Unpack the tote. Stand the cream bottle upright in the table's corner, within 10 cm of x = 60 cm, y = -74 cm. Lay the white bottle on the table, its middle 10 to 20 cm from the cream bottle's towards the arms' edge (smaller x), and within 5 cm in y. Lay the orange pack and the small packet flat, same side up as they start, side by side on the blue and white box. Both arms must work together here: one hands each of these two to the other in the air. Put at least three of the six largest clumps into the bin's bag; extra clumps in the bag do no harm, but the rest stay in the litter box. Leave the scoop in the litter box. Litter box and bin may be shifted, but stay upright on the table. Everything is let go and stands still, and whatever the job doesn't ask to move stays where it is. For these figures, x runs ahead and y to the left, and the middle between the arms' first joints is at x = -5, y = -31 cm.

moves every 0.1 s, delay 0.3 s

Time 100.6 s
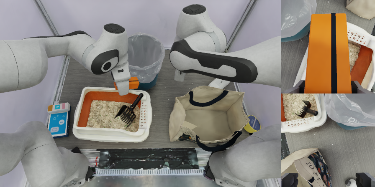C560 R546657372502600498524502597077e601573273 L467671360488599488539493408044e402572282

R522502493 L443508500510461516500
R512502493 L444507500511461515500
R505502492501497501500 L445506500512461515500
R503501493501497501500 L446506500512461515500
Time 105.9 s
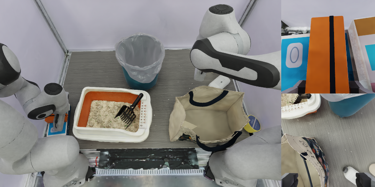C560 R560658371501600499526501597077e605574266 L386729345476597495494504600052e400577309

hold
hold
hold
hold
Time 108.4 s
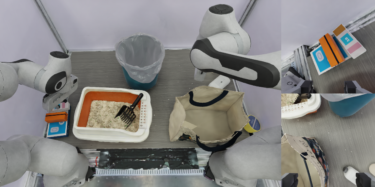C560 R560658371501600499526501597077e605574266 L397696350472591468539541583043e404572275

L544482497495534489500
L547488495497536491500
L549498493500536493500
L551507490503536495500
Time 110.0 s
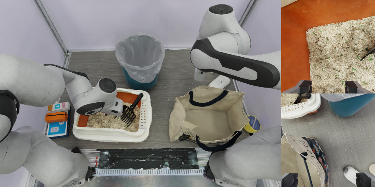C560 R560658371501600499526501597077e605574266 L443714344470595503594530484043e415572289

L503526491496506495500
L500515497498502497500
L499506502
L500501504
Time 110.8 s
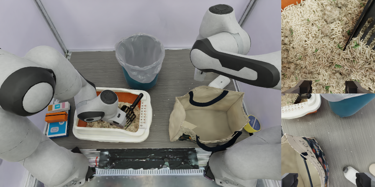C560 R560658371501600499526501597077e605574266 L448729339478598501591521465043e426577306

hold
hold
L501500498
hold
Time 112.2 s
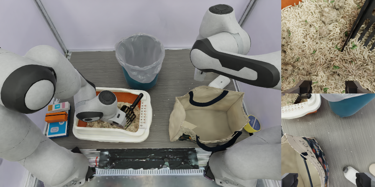C560 R560658371501600499526501597077e605574266 L449730338483599501592516463043e426578309

L498515503496506496500
L498510506498505498500
L498506507499504499495
L499503507500503500495
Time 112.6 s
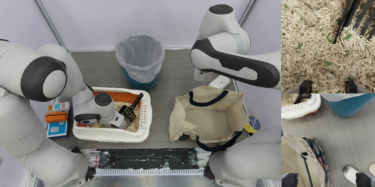C560 R560658371501600499526501597077e605574266 L449735335489599496591508459043e428581315

L498502507500503500495
L498502507500503500495
L498502506500502500495
L498502504500501500495
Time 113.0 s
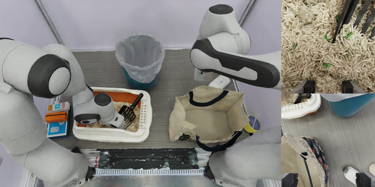C560 R560658371501600499526501597077e605574266 L449737335491599495591506458036e429583318

L499502501500501500495
L500501500500500500495
L501500499500500500495
L502500499500500500495
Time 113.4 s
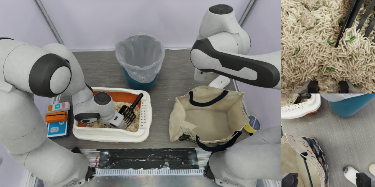C560 R560658371501600499526501597077e605574266 L448737336491599495590506456023e429583318

L502500499500500500495
L501500499500500500508
hold
hold
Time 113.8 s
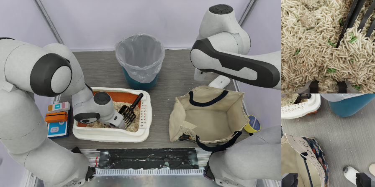C560 R560658371501600499526501597077e605574266 L448737336491599495590506456022e429583319

hold
hold
L501496500498500501500
L501493501497501501500
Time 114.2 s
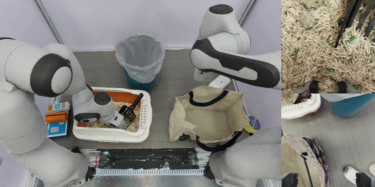C560 R560658371501600499526501597077e605574266 L449737336491599495589506456022e429583319

L500490501496502502500
L498486503495502502500
L497481503495502502500
L497478504494503502500
L496473505494504502500
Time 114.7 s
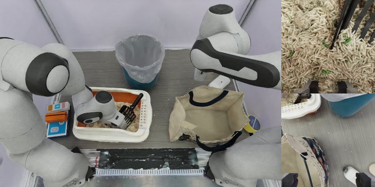C560 R560658371501600499526501597077e605574266 L450737336491599491589504455022e428583319

L496469506493504501500
L498462508492505499500
L500456510492505498500
L503444513494505496500
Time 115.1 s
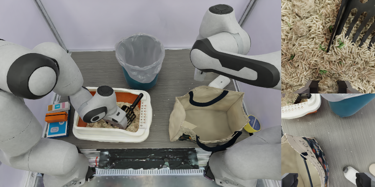C560 R560658371501600499526501597077e605574266 L452733337491598484589500454022e423580315

L505434516496505495500
L508426519499503495500
L509421521502502495500
L512417523506500497500
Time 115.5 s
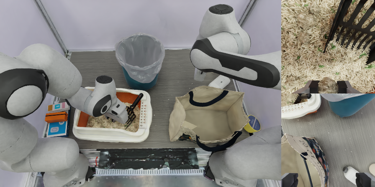C560 R560658371501600499526501597077e605574266 L455723340496597475587491452022e423575302

L514416525508498498500
L517414530510495500500
L519414533510493502500
L522418539511490504500
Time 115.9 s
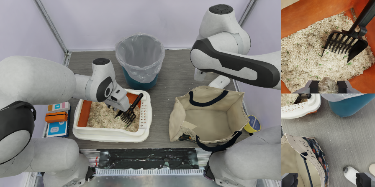C560 R560658371501600499526501597077e605574266 L460702348501597476586487451022e423573281

L524422543511488506500
L524431550510488507500
L525438555508488508500
L528451561506490508500
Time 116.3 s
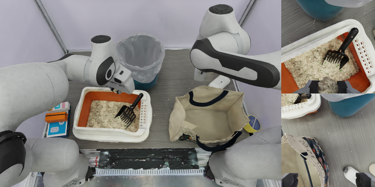C560 R560658371501600499526501597077e605574266 L468678360504599488588491454022e423573269

L532462566504492508500
L534480568502495506500
L534492569501497504500
L532510567499500501500
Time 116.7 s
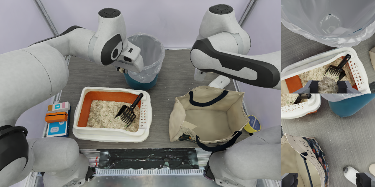C560 R560658371501600499526501597077e605574266 L477658375500600500592500461022e424573273

L531522565498502500500
L528536560498503498500
L528544555498504496500
L525545546498505495500
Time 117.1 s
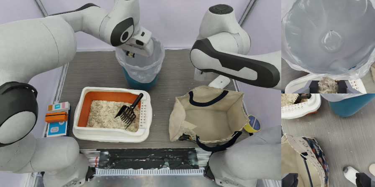C560 R560658371501600499526501597077e605574266 L486656393498600504592504461022e423574294

L521542539498505495500
L515532531499504496500
L510522525500503497500
L505509518501503499500
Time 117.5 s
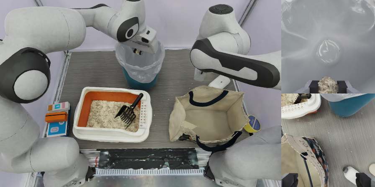C560 R560658371501600499526501597077e605574266 L494669407503600501589498455022e422580316

L501500512502502501500
L499494508503502502520
L497492506503501502520
L496492505503501502513
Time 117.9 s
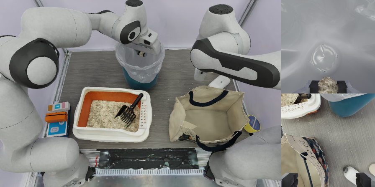C560 R560658371501600499526501597077e605574266 L498678413508600498588492453022e422586326

L495493505502501502500
L495494504
L496496502
L496497500
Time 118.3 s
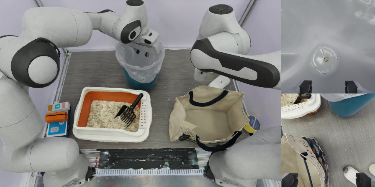C560 R560658371501600499526501597077e605574266 L498677414508600500588493453042e422587327

L497498498
L497499498
L498499498
L498499498
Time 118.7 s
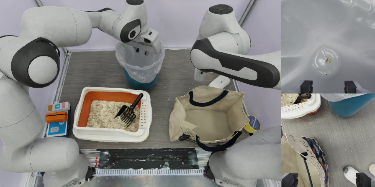C560 R560658371501600499526501597077e605574266 L497677415507600501588494452042e422587327

L499499499
hold
hold
hold
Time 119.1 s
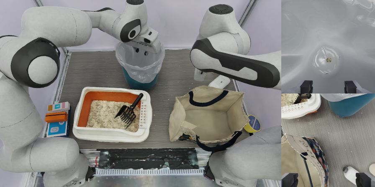C560 R560658371501600499526501597077e605574266 L497676415506600500588495452042e422586327

hold
L497492493500499501500
L494483486500499502500
L489473477501497504500
L485465468501496505500
L481458458501494506500
L477454451502493506500
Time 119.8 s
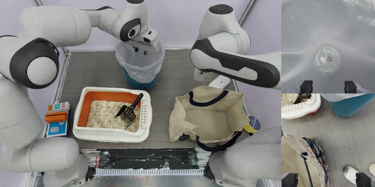C560 R560658371501600499526501597077e605574266 L496674414504600501588496452042e422585325

L473456445503492507500
L470461442503491508500
L467473439503490510500
L465484438503490511500
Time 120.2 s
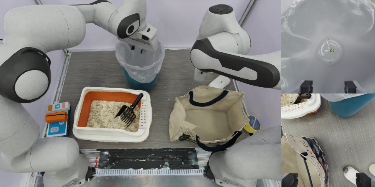C560 R560658371501600499526501597077e605574266 L491662405498600501589502455042e422579312

L464501439503488512500
L464514441503487512500
L465533446503485512500
L467546449504483512500
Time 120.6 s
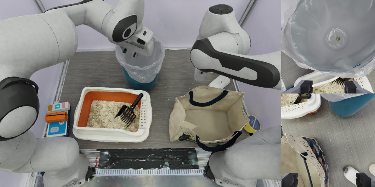C560 R560658371501600499526501597077e605574266 L483653390487599503591513460042e423573292

L469558456505482511500
L470566463507482510500
L471570469509482509500
L472573473510481507500
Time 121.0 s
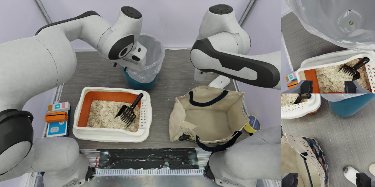C560 R560658371501600499526501597077e605574266 L472661375473596501592526472042e425573278

L473571476511481505500
L475571478512481503500
L478566481512481500500
L481563482511481497500
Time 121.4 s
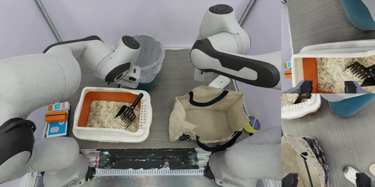C560 R560658371501600499526501597077e605574266 L462681365463593501592537490042e426573276

L483558482511481495500
L484554482511480493500
L485549481511480492500
L487546480510480490500
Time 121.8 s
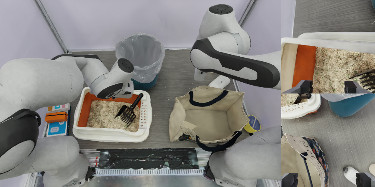C560 R560658371501600499526501597077e605574266 L453699359459591504591540510042e426573281

L489541479509480489500
L491537479508480488500
L492535478506479487500
L493533478505478486500
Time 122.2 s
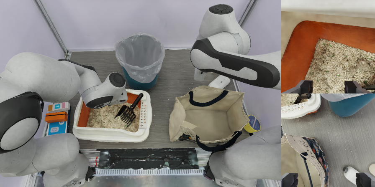C560 R560658371501600499526501597077e605574266 L445712354462592507589534530042e425573289

L495531481503478486500
L497529483502479486500
L502522488500485489500
L507515492499490491500
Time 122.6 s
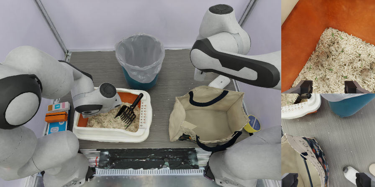C560 R560658371501600499526501597077e605574266 L439721348468594509585524548042e420574298

L510508496499493493500
L511504500500495494500
L510502502500496495500
L510502502500497496500
